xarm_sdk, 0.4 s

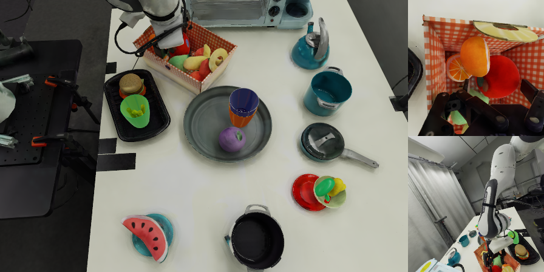R 525 191 68, 6 39 -92, 63 70 34, 88. Camera 559 -465 692, 4 45 -89, 100 -9 0
arm.set_servo_cartesian([525.3, 191.0, 68.2, 159.9, -11.7, 142.4])
arm.set_gripper_position(848)

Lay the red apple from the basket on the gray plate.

arm.set_servo_cartesian([536.8, 202.2, 46.6, 159.5, -11.5, 142.5])
arm.set_gripper_position(850)
